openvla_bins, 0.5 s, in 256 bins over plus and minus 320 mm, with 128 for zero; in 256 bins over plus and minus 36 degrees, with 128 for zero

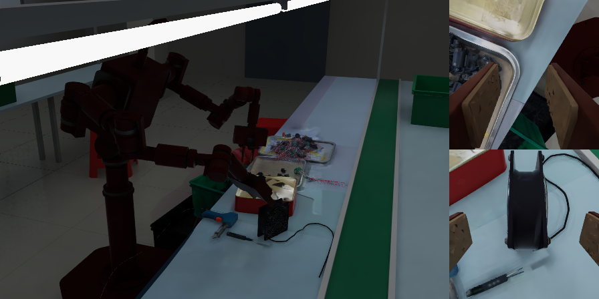R 131 170 1593, 49 57 65, 65 26 -72, 74. L 98 42 2031, -13 97 22, -98 -9 -17, 30. Camera 861, 0 -94 -34

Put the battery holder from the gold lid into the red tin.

128 128 128 128 128 128 255 131 138 103 122 192 125 102
